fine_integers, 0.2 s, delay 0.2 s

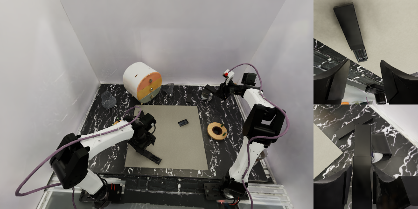R 544 -374 157, 68 58 -45, 66 -75 4, 34. L 204 77 82, 11 -2 -99, 77 -64 10, 56. Camera -81 8 817, 62 2 -78, -1 -100 -3
54400,-37408,15695,-22488,-8864,-14131,3387,20365,7664,8228,27795,13110,1398,5619

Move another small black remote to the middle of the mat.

58228,-42971,14107,-23661,-6973,-14266,1808,18905,8674,5930,27701,15467,1227,5599
